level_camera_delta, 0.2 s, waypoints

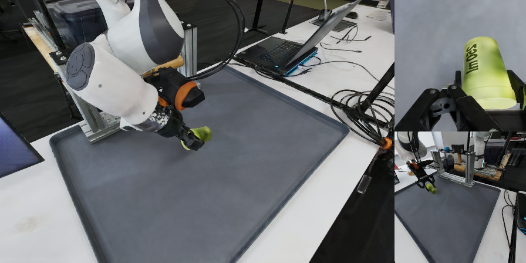R -2 412 373, 50 80 33, 57 -2 -82, 57. Camera 487, 1 72 69, 100 -1 0

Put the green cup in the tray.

R520510537513498486460
